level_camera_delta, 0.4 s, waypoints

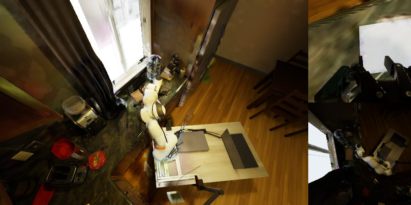R 49 1185 836, 1 100 -2, -83 -1 -56, 49. Camera 1267, 0 84 54, 100 0 0

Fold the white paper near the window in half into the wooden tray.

R502538515503498501501
